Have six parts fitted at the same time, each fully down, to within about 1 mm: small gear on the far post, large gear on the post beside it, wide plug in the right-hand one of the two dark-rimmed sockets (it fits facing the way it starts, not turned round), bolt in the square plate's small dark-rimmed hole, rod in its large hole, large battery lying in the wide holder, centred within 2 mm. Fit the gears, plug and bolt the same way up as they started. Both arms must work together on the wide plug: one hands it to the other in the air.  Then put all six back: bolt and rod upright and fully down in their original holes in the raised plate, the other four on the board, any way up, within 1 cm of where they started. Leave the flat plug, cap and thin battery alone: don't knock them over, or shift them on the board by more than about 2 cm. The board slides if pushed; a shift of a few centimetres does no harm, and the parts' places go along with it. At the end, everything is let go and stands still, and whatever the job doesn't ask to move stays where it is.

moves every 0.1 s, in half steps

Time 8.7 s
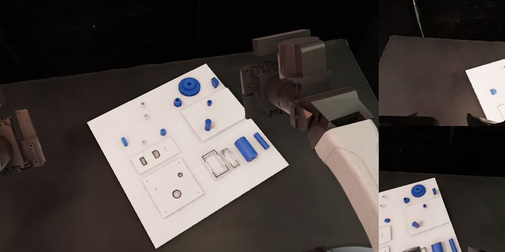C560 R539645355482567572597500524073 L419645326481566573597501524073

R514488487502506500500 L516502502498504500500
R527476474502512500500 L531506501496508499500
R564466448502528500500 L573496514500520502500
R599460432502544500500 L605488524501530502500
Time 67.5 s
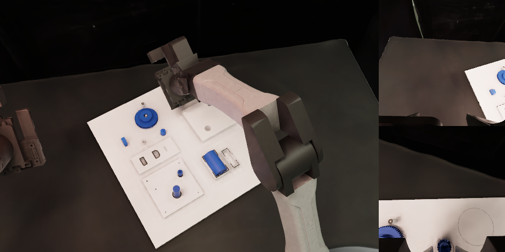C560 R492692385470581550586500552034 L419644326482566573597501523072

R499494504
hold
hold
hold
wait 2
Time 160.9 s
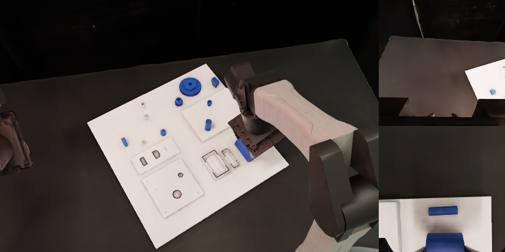C560 R536688348525596515551500414054 L419644326482566573597501524026

hold
hold
hold
R500500500500500500518
R500500500500500500517
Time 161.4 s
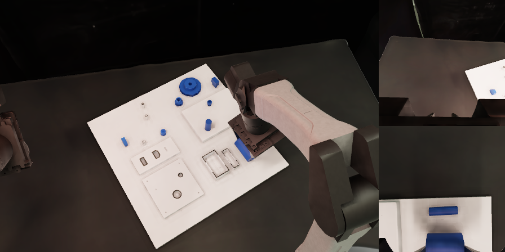C560 R536688348525596515551500414063 L419644326482566573597501524026

R500500500500500500517
hold
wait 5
R500478498504500501500
R501458496510500502500
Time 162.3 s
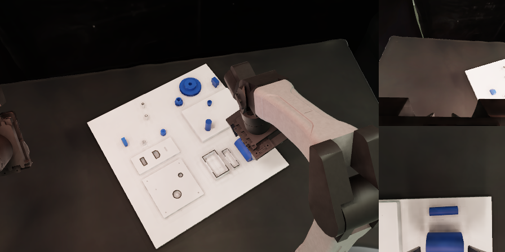C560 R536688349525596515551500414072 L419644326482566573597501524026

R502432500520482501500
R501412504530464497500
R501402504533442490500
R502408499531426481500
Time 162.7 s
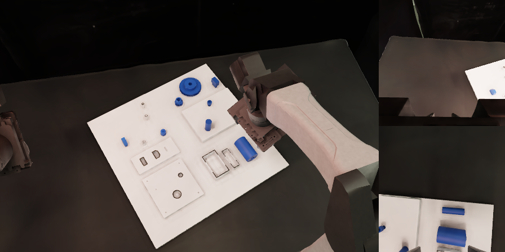C560 R536675352521591535564514424072 L419644326482566573597501524026

R504414491529416474500
R508420485528412470500
R513426482527410467500
R513436479524410463500
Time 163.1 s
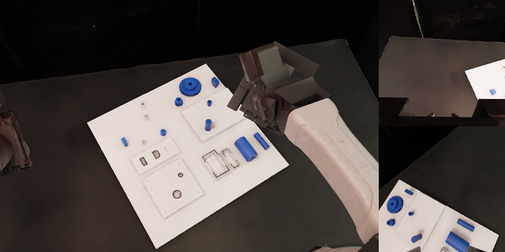C560 R537657355511578562589519460072 L419644326482566573597501524026

R510430484526408463500
R508422492527410465500
R510434494524418469500
R509444498521426472500
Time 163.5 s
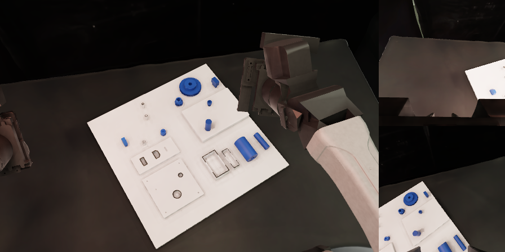C560 R539645356496567574600507499072 L419644326482566573597501524026

R502478499512440478500
R497504497502452484500
R494510492498468489500
R492510492497480495500
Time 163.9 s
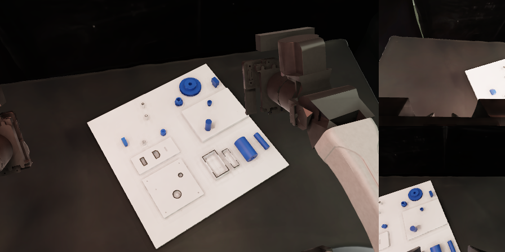C560 R540644356486566574598499519072 L419644326482566573597501524026

R494510492499488498500
R496510493498492500500
R496510493498492500500
R496510491496494501500
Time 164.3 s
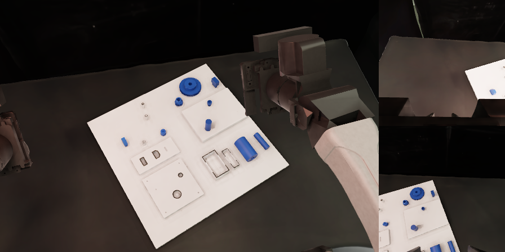C560 R539644356484566574597499522072 L419644326482566573597501524026

R498510491
R499510494
R499510494
R501510494
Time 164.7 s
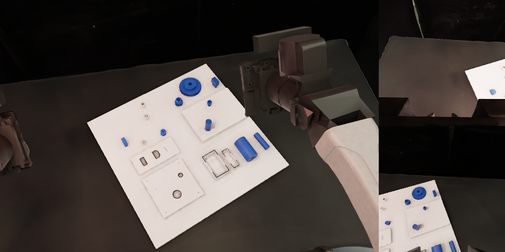C560 R539644356482566573597500524072 L419644326482566573597501524026

R501510494
R503506495
R501502496
hold
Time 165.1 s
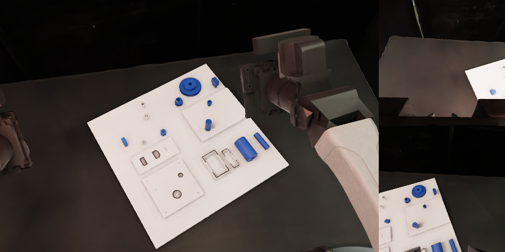C560 R539645356482567572597500524072 L419644326482566573597501524026

hold
hold
hold
hold
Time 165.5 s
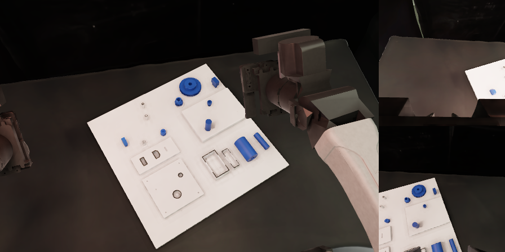C560 R539645355482567572597500524072 L419644326482566573597501524026

hold
hold
hold
hold
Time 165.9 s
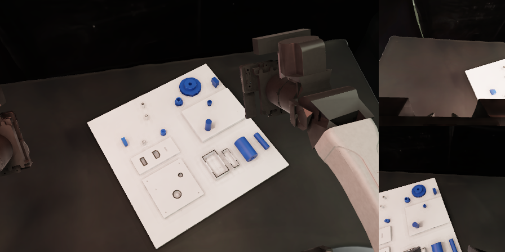C560 R539645355482567572597500524072 L419644326482566573597501524026

hold
hold
hold
hold
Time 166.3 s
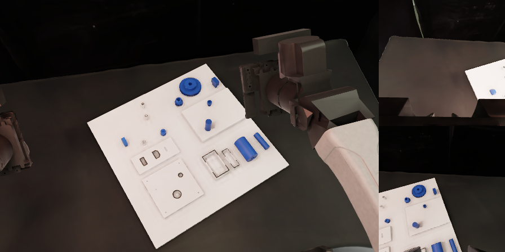C560 R539645355482567572597500524072 L419644326482566573597501524026

done
